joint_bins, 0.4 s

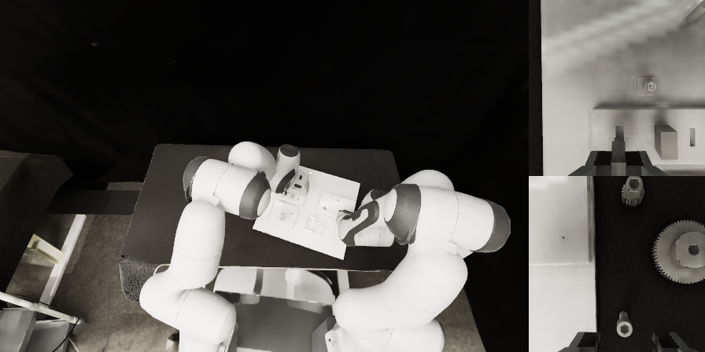R joints -16 13 6 -159 -12 172 64, 373 -296 52, 0 -1 -100, -30 -95 1, 36. L joints -18 35 -6 -115 7 150 32, 544 6 46, 0 1 -100, -28 -96 -1, 9. Camera -145 49 1152, 57 4 -82, 7 -100 1

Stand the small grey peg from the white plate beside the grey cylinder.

131 133 124 129 126 132 130 119 128 130 128 129 128 131 128 0
